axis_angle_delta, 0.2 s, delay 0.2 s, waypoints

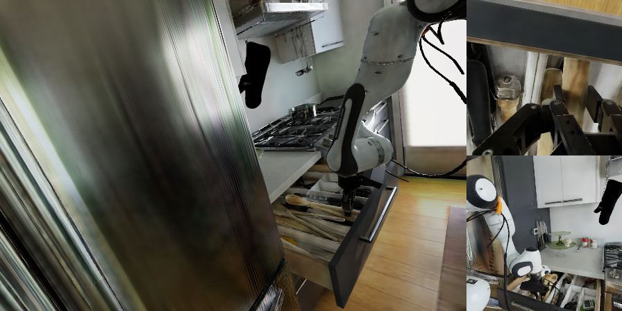R 410 -59 -87, 13 2 -99, -15 99 0, 25. Camera 85 684 473, 73 -62 -29, -69 -67 -29

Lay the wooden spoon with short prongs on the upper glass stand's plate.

position: 0.4 -0.1 3.5; rotation: 0.00 0.97 -0.25 3.4; gripper: 0.0
